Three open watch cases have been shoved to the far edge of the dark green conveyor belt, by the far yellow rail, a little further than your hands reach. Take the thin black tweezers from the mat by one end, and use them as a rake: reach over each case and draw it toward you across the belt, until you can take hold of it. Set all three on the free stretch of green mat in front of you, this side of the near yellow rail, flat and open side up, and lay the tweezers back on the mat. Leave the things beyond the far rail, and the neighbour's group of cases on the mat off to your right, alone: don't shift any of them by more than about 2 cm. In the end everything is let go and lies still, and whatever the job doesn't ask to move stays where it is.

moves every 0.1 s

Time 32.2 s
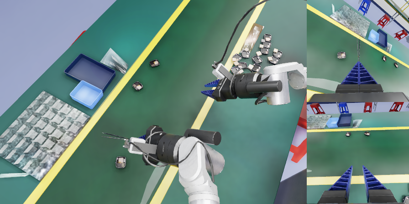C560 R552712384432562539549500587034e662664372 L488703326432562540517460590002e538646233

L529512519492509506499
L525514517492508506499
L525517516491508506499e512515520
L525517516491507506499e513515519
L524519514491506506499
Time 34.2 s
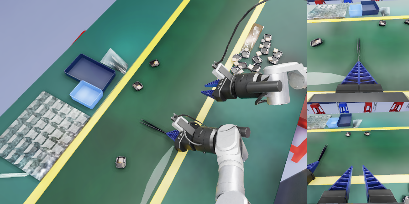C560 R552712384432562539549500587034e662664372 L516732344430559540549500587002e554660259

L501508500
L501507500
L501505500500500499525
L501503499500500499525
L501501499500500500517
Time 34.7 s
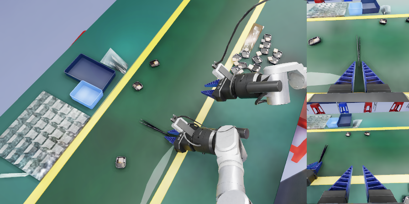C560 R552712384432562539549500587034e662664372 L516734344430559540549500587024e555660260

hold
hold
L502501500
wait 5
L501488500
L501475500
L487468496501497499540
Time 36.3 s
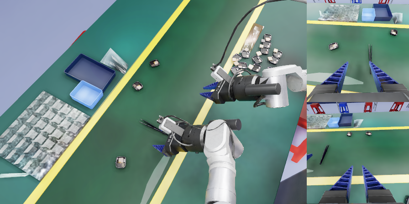C560 R550712381432562539549500587031e659666370 L504721335429564529537499593069e546654253

R493501490 L476493487500494499500
R489502485 L475495487499494499500
R484503479 L471498483499492498500
R480504472 L463496478499490498500e497498495
R488503483 L476497486500494499500e499501496
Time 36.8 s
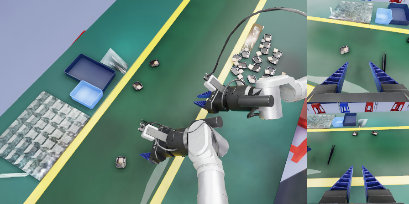C560 R544714372432562539549500587031e651670364 L492721326429567520526499597069e544652251

R487504481 L477501485500493499500
R483506477 L472505482499492498500
R479507470 L466504478499490498500
R488505483 L477500486500494500500
R488506483 L482499490500495500500
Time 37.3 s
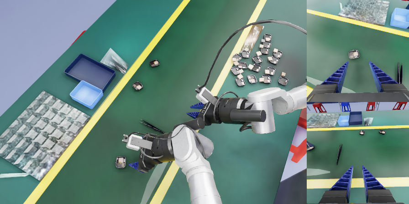C560 R536716361432562539549500587031e643673357 L481724318429570510514499599069e543651251

R483509478 L482500490500495499500
R480511470 L478500488499495499500
R481511474 L486499493499497500500
R484511478 L493497498
R487509482 L497497501
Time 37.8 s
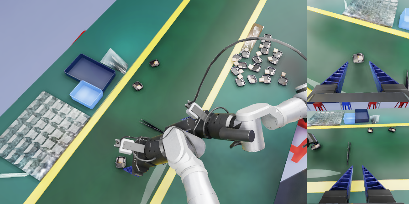C560 R528722349432562539549500587031e634674348 L476725315430571506509500600069e543650252

R489508485e481494501 L496496500
R492505489e483493507 L497496501
R493503493 L497496501
R495504492 L497498500
R495503492 L498499500
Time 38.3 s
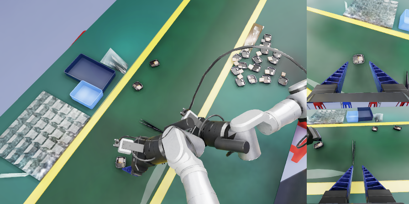C560 R524724344432562539549500587031e627672348 L475724315430571506509500600069e543650252

R495502494e488494506
R495502495e486492508
R495501496
R496503494
R497501496
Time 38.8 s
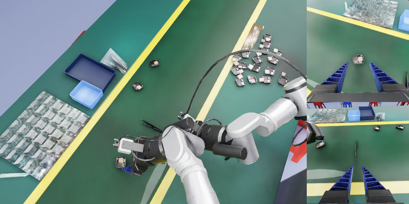C560 R522726341432562539549500587031e623670348 L475724315430571506509500600069e543650253

R498499499e495497504
R499499500e496497505
hold
hold
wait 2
R495507502 L495506500
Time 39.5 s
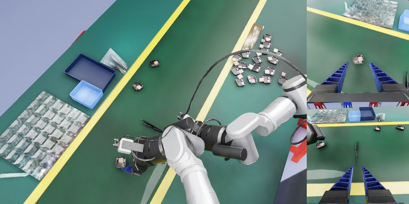C560 R521726341432562539549500587031e622670349 L475724315430571506509500600069e543650253

R490512504 L491511500500501500500
R493508503 L493508498
R494507503e489493504 L495508497
R492508502e487492504 L496510500500501500500
R492507504 L496511498
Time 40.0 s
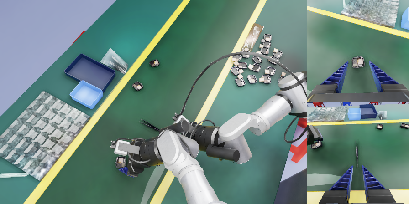C560 R518731343432562539549500587031e618667349 L472729315430571508510499599069e544651256

R494507502 L496508498
R496505500 L497506499
R497504500 L499506499
R498504500e492494504 L500507499
R498505500e491493505 L500508499
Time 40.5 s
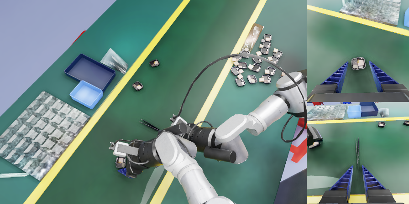C560 R516734343432562539550500587031e615666349 L471732315430571508511500599069e546651258

R497504502 L500507498
R499503501500500500469 L500504498500500500460
R499500499500500500469 L501502499500500500460
R499499499500500500483 L501502499500500500460
L501501499500500500460
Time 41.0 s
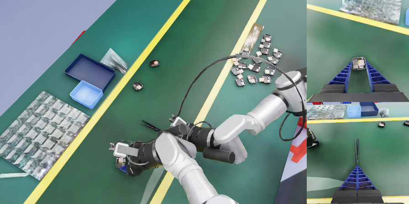C560 R516735344432562539550500587001e614665349 L471733315430571508511500599045e546652258

L501501499500500500460
L500501499500500500460
hold
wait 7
R500487500 L503490499
R500474500 L505478498
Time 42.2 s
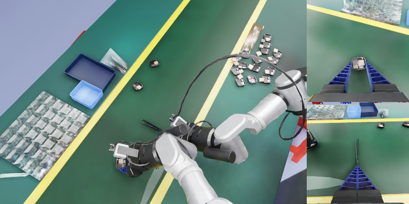C560 R516731344432562539550499587001e614665351 L471731314430571507510501600045e545652255

R496465517495504504499 L521472502501505500490
R496465533491509507499 L536471503501509500490
R497473541491511508499 L542484502501511500490
R497483533491509507499 L540494504501511500490
R498487533492508506499 L539500500500510499490
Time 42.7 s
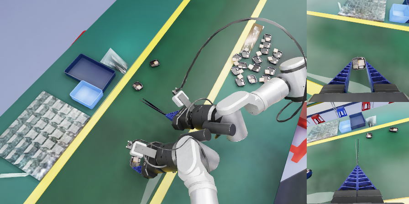C560 R514718359431560541560516578001e618662361 L487723313431571517524500597045e541652240

R498486533492509507499 L538498500501511499490
R498486533492509507499 L538498499501511500490e507509477
R498487533492508506499 L538499499500510500490e509510480
R498487535491509506499 L538499500500510499490
R498487535491509507499 L537498499500510500490
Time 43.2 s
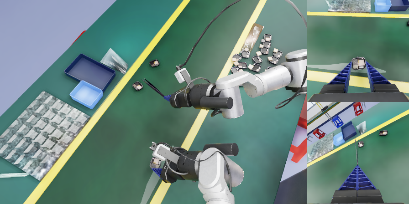C560 R513711376431559542569535564001e622660368 L506722311435571528541500591045e544654229

R498487535492509507499 L538499498500510500490
R499489535492509507499 L538499498501510500490
R499491536492509507499 L537498498501511500490
R499492537492509506499 L538499498500511499490
R499492537492509506499 L538498499500510499490e510507487
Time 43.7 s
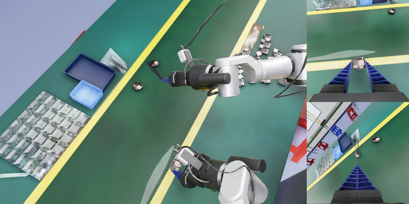C560 R511706393431557544572551547001e625658373 L524723309442571540556500583045e546656222

R498491538492509507499 L538498498500510500490e511508487
R498491538492508507499 L538499498501510500490
R498492538492508507499 L534503498501509500490
R498492539493509507499 L531507498500507499490
R498492538493509507499 L529508498500507499490
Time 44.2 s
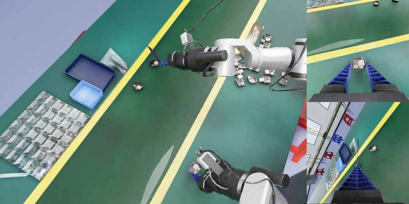C560 R510702411430555546570566528001e625655376 L541725308448571548568500573045e551659217

R498492538492509507499 L520512501500505500490
R498492539492509507499 L512517500
R498493537492508507499e491494501 L506518500e512510499
R499494534493507506499e491494500 L504515500
R499495531493507505499 L501511501
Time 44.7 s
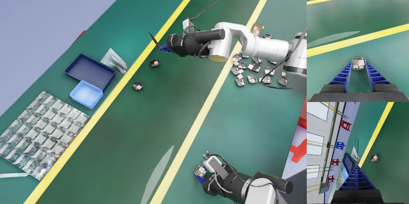C560 R508699428430554548564576508001e622653377 L546733307450571549570500571045e555662216

R499496519485513511499 L499504502501500500515
R500497508477519517499 L500501501501500500515
R501502500471523521499 L500500501500500500513
R502501501469525523499
R501500501468525523499 L501499502
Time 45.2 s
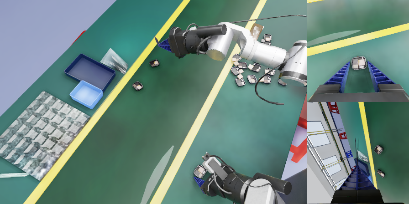C560 R507698431431553549528582450001e619656371 L546734307450571549570500571059e556662216

R502500503467525523499 L500498503
R502499503467526524499 L500486502
R503500502468526523499 L500474501
R502500501472522520499 L492468497501500500540
R502500503476519517499 L485468492501500500540
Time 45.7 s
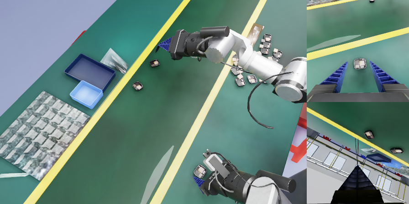C560 R508698431431554548471540413001e615661360 L544724306450571549570500571082e553659214

R500498503479517516499 L482469490501500500530
R500498502481515515499 L481472490501500500511
R501499502483514513499e499501496 L478475487e492478480
R501499502484513512499e500501498 L476476486e493476478
R502499502492507506499 L486485491
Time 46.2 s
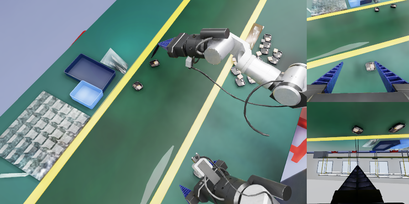C560 R507698431430553548444502417001e612661356 L533712299449571549570500572103e547647205

R502500501497503502499 L485484492
R501498502 L481480488
Re507500510 L474475485
R501499502e509500513 L485484492
R502502502 L486485493
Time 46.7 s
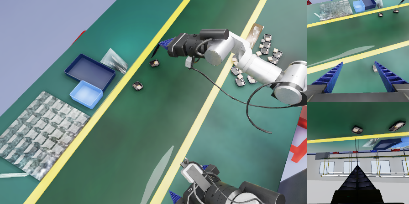C560 R508698432431553549443500418001e614662358 L524704293450571549570500572103e544635198

L485483490
L481482490
L487486493
Re509499512 L490489495
Re509499513 L492491496
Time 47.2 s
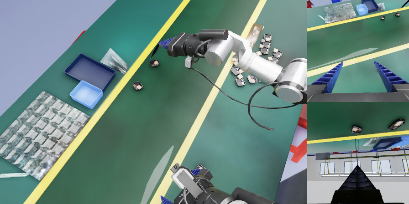C560 R508697432430553549442499418001e615661360 L517698288450571549570500572103e544625194

R501502499 L493492497
R500501498 L494493497
L495494497
L495494497
Re507498511 L495494498
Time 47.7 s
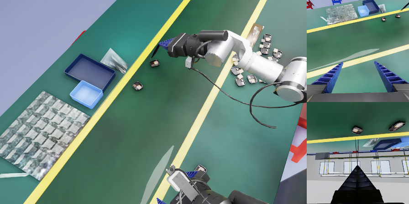C560 R508698432431553549442499418001e616661361 L515695286450571549570500572103e544620192

Re507498511 L495494498
L497497499
L498498500
hold
hold
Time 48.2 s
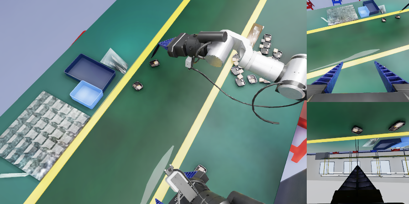C560 R508698432431553549442500418001e617661363 L514694286450571549570500572103e544618191

hold
hold
hold
hold
hold
R493506502
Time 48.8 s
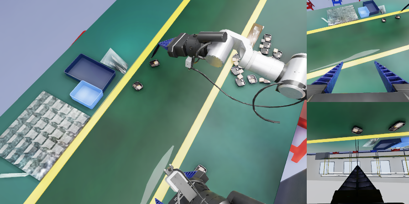C560 R507698432431553549442500418001e617660363 L514694286449571549570500572103e544618191

R486511504
R488513503
R494514502
R499513501
R499509500
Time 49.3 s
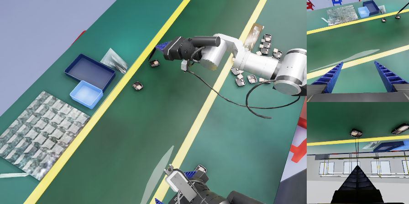C560 R504704433431553549442500418001e613657364 L514694286449571549570500572103e544618191

R505504496499500499499
R511501492
R520499489499499498499
R527498487498499496499e532518503
R531497489498500496499e534516504
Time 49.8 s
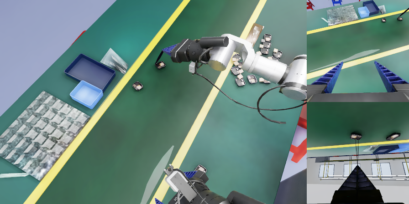C560 R514705429433558547442500418001e622663363 L514694286449571549570500572103e544618191

R530498489499499497499
R530499489498499498499
R531499491
R518499494
R515500496
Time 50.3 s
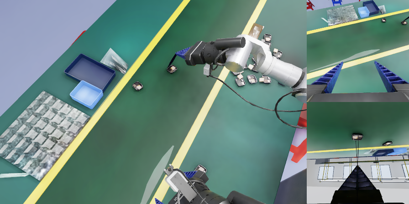C560 R527705424434560545443500418001e636669362 L514694286449571549570500572103e544618191

R517499496500500499499
R519501496
R513499497
R511499498
R510499499
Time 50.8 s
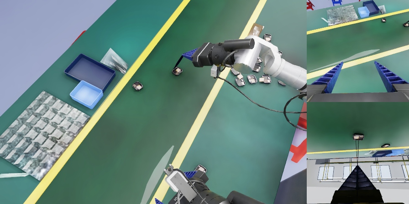C560 R534704422435561545443500418001e642671361 L514694286449571549570500572103e544618191

R508500499e509499504
R508500499e509499504
R507501498500500499499
R507501497
R506500498
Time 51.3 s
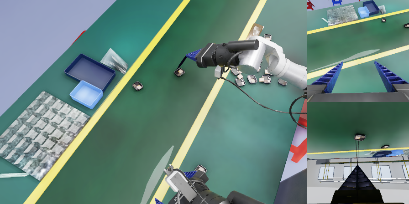C560 R537704421435562545443500418001e646671362 L514694286449571549570500572103e544618191

R503500500
hold
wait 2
R497490504
R493480506
R479477499501498501499
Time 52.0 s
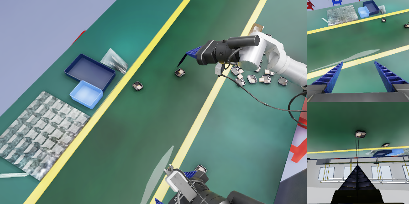C560 R536700422436562545443500418001e644670363 L514694286449571549570500572103e544618191

R470482490501496502499
R470489486500496501499
R470495486500496501499
R467498484501496501499
R466499482501496501499
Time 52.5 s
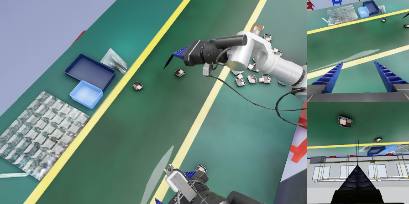C560 R520696415432560541448499414001e634668364 L514694286449571549570500572103e544618191

R477498488501497501499
R478500489501497501499
R472502486501496501499
R465500481501495501499
R478500489501497501499
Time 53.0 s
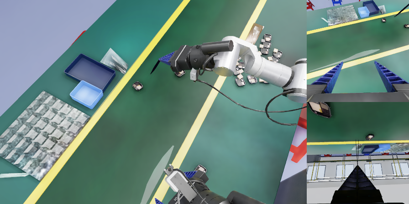C560 R507696408428559537454499411001e624665362 L514694286449571549570500572103e544618191

R479501489501497501499
R476503488501497501499e484490503
R474500486501496501499e483489503
R481501491502497500499
R486501492
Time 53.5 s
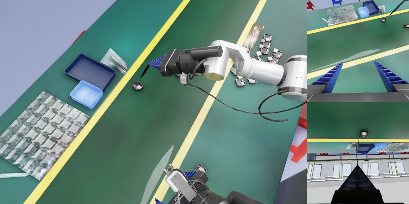C560 R497698403425557534458500409001e617661362 L514694286449571549570500572103e544618191

R488501493501498500499
R489500495e493492505
R490500494e494492506
R491499495501498501499
R492500496
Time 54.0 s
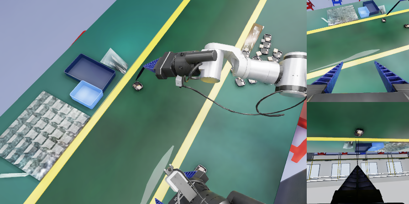C560 R492698401424556533460500408001e614659363 L514694286449571549570500572103e544618191

R493501497
R492500495
R494498496
R497499498e499496505
R498499499e500497505
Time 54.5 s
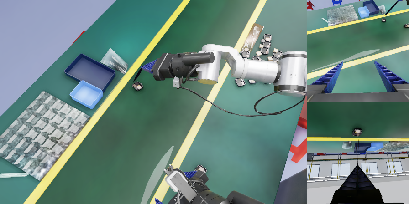C560 R490698400424556533460499408001e612657363 L514694286449571549570500572103e544618191

hold
R499499499
R499499499
hold
hold
R493505501500499500499
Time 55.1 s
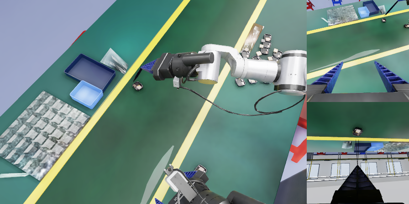C560 R489698400424556533460500408001e611657363 L514694286449571549570500572103e544618191

R488511503500499499499
R491515502
R496516501
R500515501
R501511501
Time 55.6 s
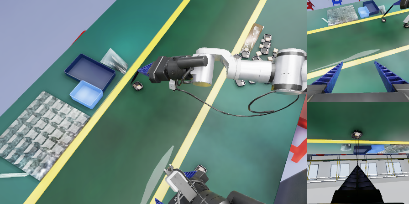C560 R486705401424557532461500408001e607654361 L514694286449571549570500572103e544618191

R506505498
R512501495500500499499
R522500493498500496499e524512514
R528498492497500493499e527510517
R530497490498499494499
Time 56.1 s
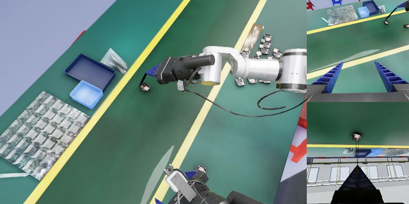C560 R496705398428563531460500408001e615658365 L514694286449571549570500572103e544618191

R529498489498499496499
R531501491499499497499
R529500490500499498499
R519502493
R516501494500500499499
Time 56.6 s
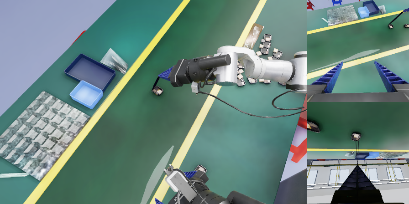C560 R508704394431566529461500408001e627663368 L514694286449571549570500572103e544618191

R517501495
R518501496500500499499
R514501497e511507495
R511501498499500499499e508506494
R509501498
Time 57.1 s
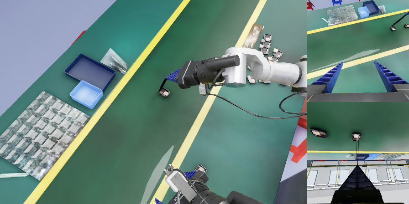C560 R515704392431567528462500408001e633666367 L514694286449571549570500572103e544618191

R508500498
R509501498
R509502499
R509501500500501499499
R507501500
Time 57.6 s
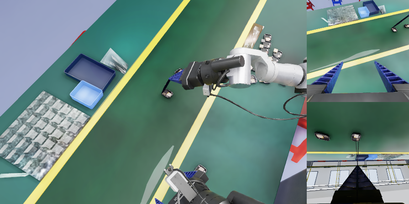C560 R518704390432568528461499408001e636667367 L514694286449571549570500572103e544618191

R503501501
R502501502
R502501502
R502501502
R502501501
R501501501
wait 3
R497493502
R493486503
R491478503
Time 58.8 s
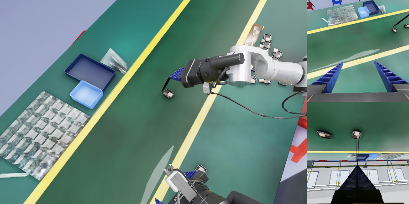C560 R518702392433568529460500408001e635665368 L514694286449571549570500572103e544618191

R492477502
R495484500512487495499
R497492498524475490499
R498498499531469487499e502482523
R498499497534465486499e500480522
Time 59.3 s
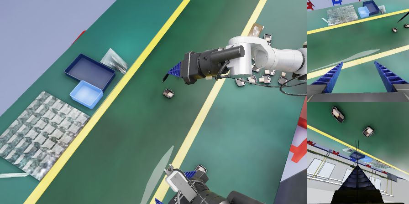C560 R517697392433568529498538407001e633658377 L514694286449571549570500572103e544618191

R498499498534465486499
R499499499534465485499
R498499498534465485499
R498499499534465486499
R499499498535465485499e492478511
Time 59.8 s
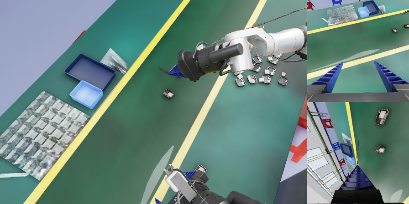C560 R517697392433568529560573467001e631644388 L514694286449571549570500572103e544618191

R499499499535465485499e490480508
R498499497531468487499
R499499500528472488499
R510501493518481492499
R519502489509489497499
